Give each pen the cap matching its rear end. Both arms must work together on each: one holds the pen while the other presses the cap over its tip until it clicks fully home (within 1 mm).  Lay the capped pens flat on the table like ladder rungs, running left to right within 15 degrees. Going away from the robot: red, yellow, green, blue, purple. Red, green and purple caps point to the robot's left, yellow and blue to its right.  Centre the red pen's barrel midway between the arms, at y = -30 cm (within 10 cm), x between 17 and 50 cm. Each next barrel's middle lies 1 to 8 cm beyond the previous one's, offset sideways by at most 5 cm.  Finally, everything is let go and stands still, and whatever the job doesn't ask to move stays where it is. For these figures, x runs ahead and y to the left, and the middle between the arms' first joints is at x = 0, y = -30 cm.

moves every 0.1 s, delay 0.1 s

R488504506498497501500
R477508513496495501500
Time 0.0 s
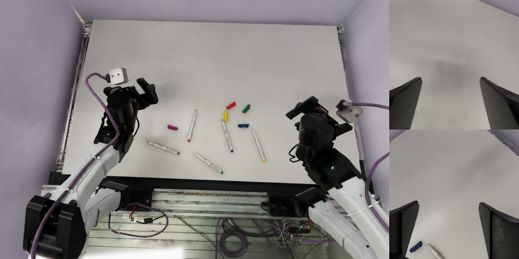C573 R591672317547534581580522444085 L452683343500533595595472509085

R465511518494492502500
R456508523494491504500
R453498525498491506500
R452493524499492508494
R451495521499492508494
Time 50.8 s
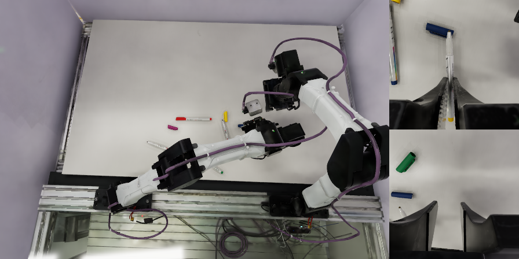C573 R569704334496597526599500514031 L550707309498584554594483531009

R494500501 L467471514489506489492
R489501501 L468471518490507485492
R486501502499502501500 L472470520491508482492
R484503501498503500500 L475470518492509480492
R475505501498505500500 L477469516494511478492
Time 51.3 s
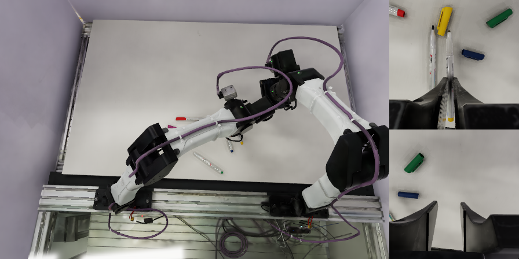C573 R565703335494596528599502515031 L531706316504592538593483533009

R468509498496506499500 L477470515496512477492
R464513495495507498500 L477470513498512476492
R463514492495508497500 L479469512501513475492
R464513490495509496500 L479468511504514474492
R467512490495510496500 L481469509506515475492
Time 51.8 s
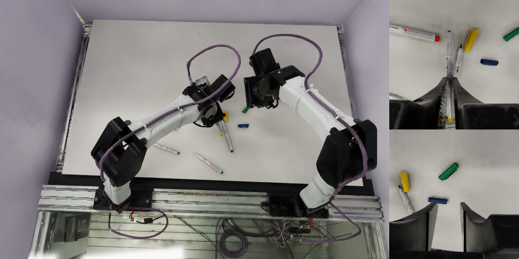C573 R548703335493596528599504513031 L515705321523594527590469530009

R469512490495509496500 L484468508508515475492
R474513489496509495500 L488468507510515477492
R480514489496509495500 L492469505511514479492
R485513490496508494500 L496470505512513481492
R492512493496507495500 L501471505511511484492
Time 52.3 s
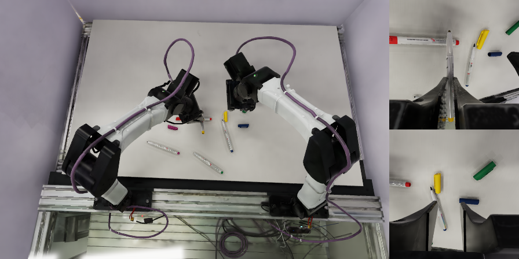C573 R534703333493596528600505508031 L503704322541587526586453522009

R496512494497507494500 L503472505511511485492
R499512494497506494500 L504472504511510486492
R499512494497505494500 L504473502511510486492
R499512494497504494500 L503473502511509487492
R500512495497504494500 L504472503512509487492
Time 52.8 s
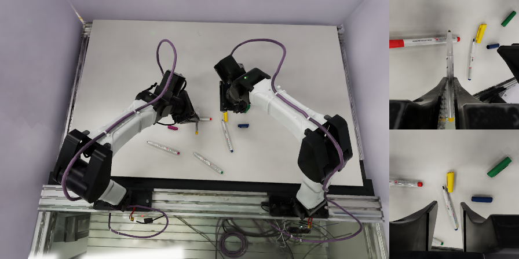C573 R529703332494596528600505505031 L500703321550582525582445515009

R500513495497504494500 L504473504512508487492
R500513495497504494500 L504473504511508487492
R503513496497503494500 L506474505510507489492
R506512496497503494500 L508474506509506491492
R509512498497503494500 L510474505509506492492
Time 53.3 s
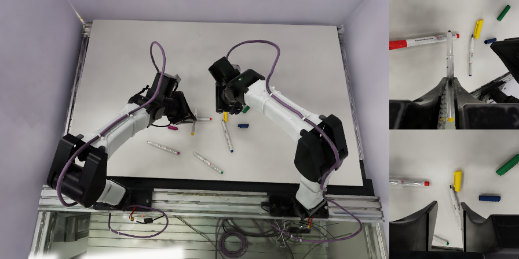C573 R526704331494596528600505503031 L498702321556579526579440511009

R509512498497503494500 L509475504508505493492
R509512498497503494500 L509476505508505493492
R509511498497502494500 L509476505508504493492
R508511498498502495500 L508478505507504494492
R506507498498501496500 L506483505506502495492
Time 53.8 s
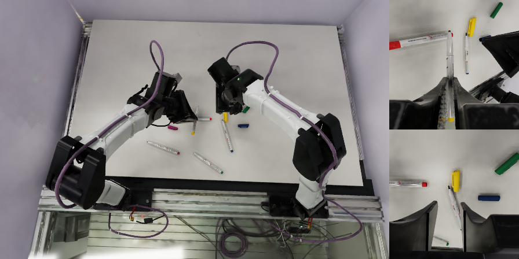C573 R527705331497596526600502502031 L499699321560575527577437507009

R504502500 L503491503503501497492
R503501500 L502496503
L500499502
L499500502
L499500502
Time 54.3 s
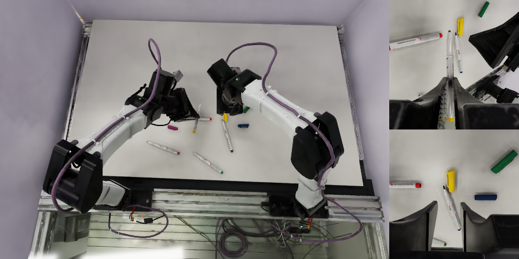C573 R529707330500597525600499501031 L501696322563572529575433503009

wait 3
R501506505501501501500
R503513509
R503524513501502501500
R505534515
R504537512
R504536507
R502528503
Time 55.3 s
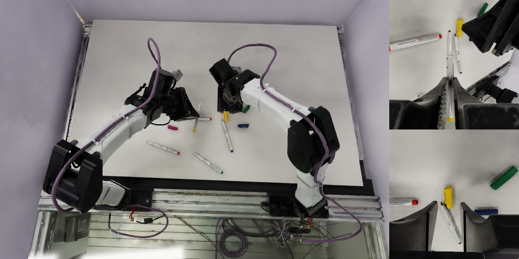C573 R530714335501597526600500498031 L501696322563572529574433503009

R501521501
R501516499
R501514498
R503514495
R504514493
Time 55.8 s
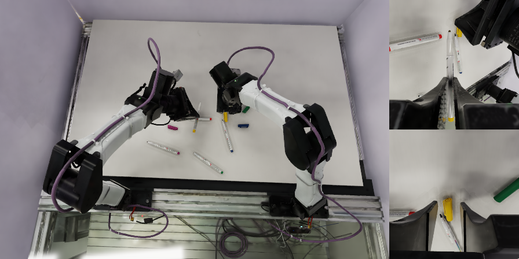C573 R530718336500596527600501498031 L501696322563572529574433503009

R505514492
R504513493
R504510495
R504509495
R504509495499499500468
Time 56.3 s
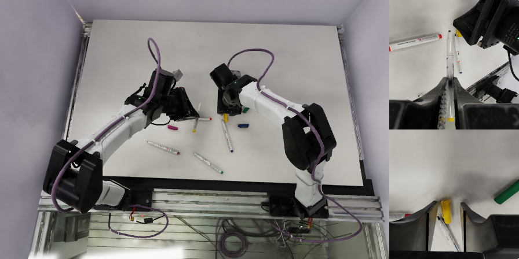C573 R530720335500596526600500498031 L501696322563572529574433503009

R503509495499499500468
R502509495499499500479
R502508495499499500487
R502509495499499500487
R502509495499499500487
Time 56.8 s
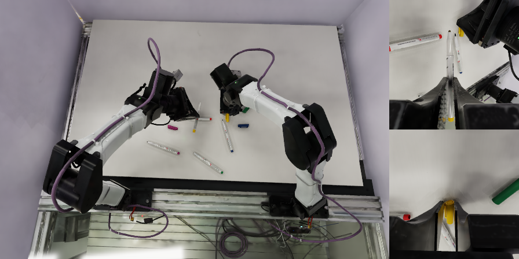C573 R531720336501596527600500498013 L501696322563572529575434503009

R502508495
R502508495
R503496495
R503483495
R503468495
R504454494499500500490
R502444497
R507440497502505504490 L503500499500502500492
R514442494503509505490 L506500497500503499492
R524455490502516506490 L513500495501506498492
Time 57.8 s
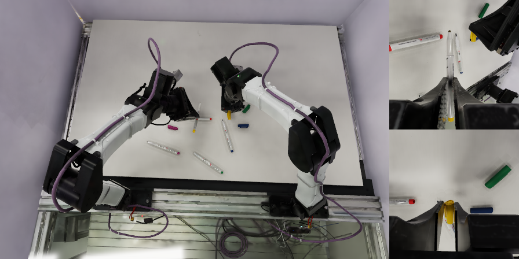C573 R532710335502597525600499497013 L501696322563572529575434503009

R530466488503522508490 L519499492502509496492
R533478485502525508490 L531498486503515492492
R534487482502527508490 L544495481505522488492
R520489490502520507490 L539493483505520488492
R518489492504520508490 L541491481506522486492
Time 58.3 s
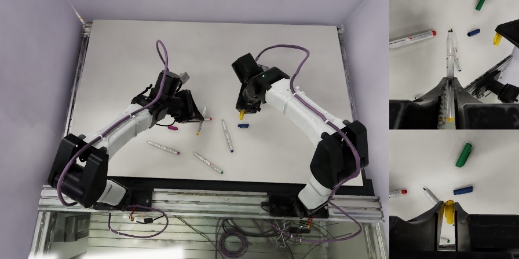C573 R545701329504596527595505469013 L508698318569570520572431496009

R518488493505521509490 L542488479507523484492
R515490492504517507490 L536488482507520486492
R518487491505519508490 L539489476507523485492
R519486493506521509490 L539488473507524484492
R523490487505523509490 L541488469508526483492
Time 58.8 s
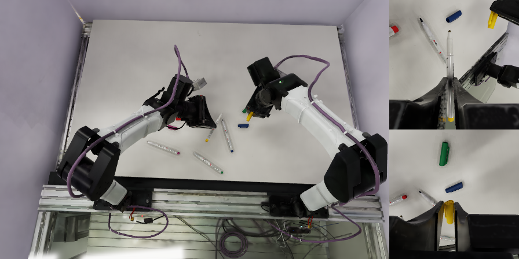C573 R552699326504595530585512450013 L518698312579561508561423481009

R522489488505523509490 L540489467507526483492
R517489492505520508490 L534488471507524484492
R511492492505517507490 L528487477506520485492
R507494492504514506490 L524487481506518487492
R505496492503511505490 L522488483505516488492
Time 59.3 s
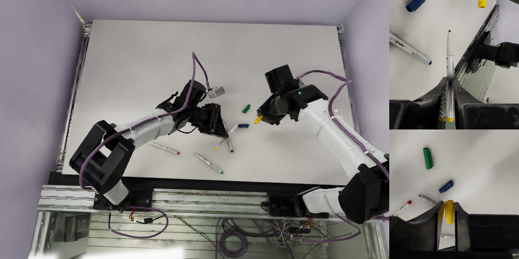C573 R560696322505594533570520432013 L528698304586551492546417468009

R504495494503509504490 L519489483505514489492
R504495495503508503490 L517490484504513490492
R501496493503506502490 L515491487504511492492
R499497492502505502490 L515492490503510493492
R498497492502504501490 L515492492503509493492
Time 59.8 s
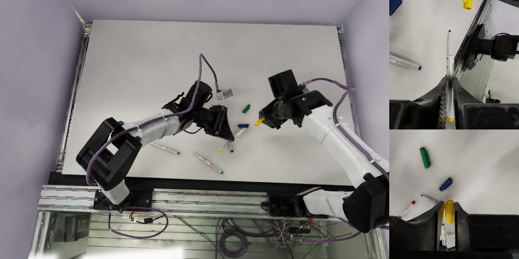C573 R560695320504594534564523426013 L533697302588546486538415463009

R497498492502503501490 L513492492503508494492
R498498493 L510493491503508494492
R499498494 L508493490502507495492
R500498496 L506493490502507495492
R500498496 L506494490502506495492
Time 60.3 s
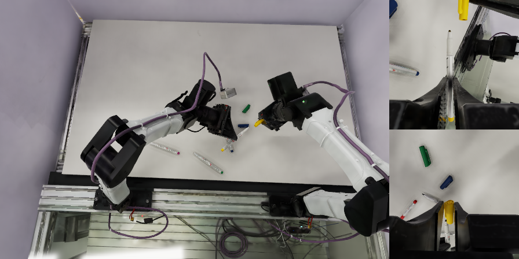C573 R560695319504594534562524425013 L535697302588545484536415462009

R501498496 L506493490502506495492
R500498496 L505494491502506496492
R500499498 L503497493501504497492
L501498497
hold
